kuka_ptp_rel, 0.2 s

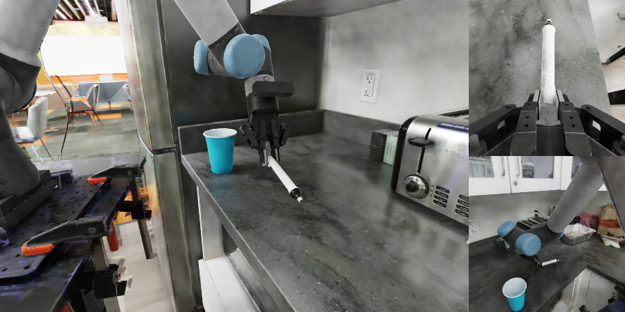R joints -168 -56 112 -139 -119 92, 519 128 90, 1 -49 -87, -98 -18 9, 19. Camera 366 -441 308, 11 93 -34, 99 -13 -4

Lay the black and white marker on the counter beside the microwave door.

PTP_REL {A1 -1.90, A2 5.04, A3 0.01, A4 -4.82, A5 -5.34, A6 5.53}
GRIP(0.0)
